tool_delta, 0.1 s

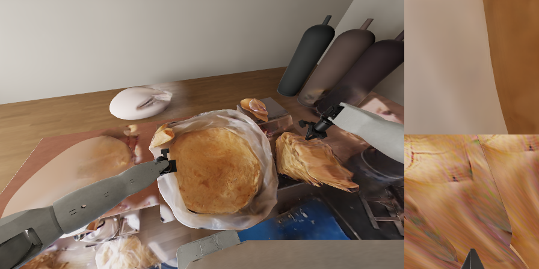R 658 628 489, -12 99 -5, 37 9 92, 0. L -197 722 337, -7 92 37, 98 0 19, 11. Base. Head -15 50. Camera 770, 0 77 64, 100 0 0

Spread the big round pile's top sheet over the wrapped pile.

R500503499500500503500 L502500493496501499489 B500500500
